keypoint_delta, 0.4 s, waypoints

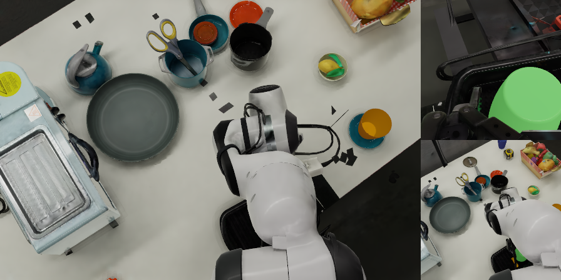R 195 1223 103, 22 63 -75, -96 0 -28, 88. Camera 1281, 0 97 23, 100 0 0

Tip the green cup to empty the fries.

R500498499501500501501501501
